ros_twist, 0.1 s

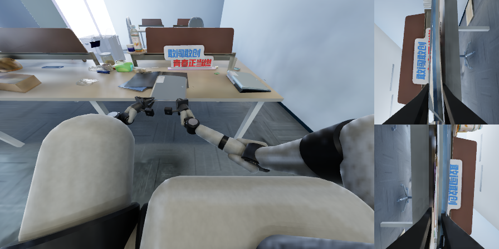R 644 116 10, 94 34 0, -1 0 100, 9. L 638 278 15, 77 -64 1, 1 -1 -100, 16. Base. Camera 64 62 383, 69 0 -72, 0 -100 0

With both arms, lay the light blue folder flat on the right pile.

right_twist: {linear: {x: 0.000, y: 0.000, z: 0.000}, angular: {x: 0.00, y: 0.00, z: 0.00}}
right_gripper: {position: 0.000}
left_twist: {linear: {x: -0.005, y: -0.008, z: 0.024}, angular: {x: -0.05, y: -0.05, z: -0.02}}
left_gripper: {position: 0.000}
cmd_vel: {linear: {x: 0.000, y: 0.000}, angular: {z: 0.00}}
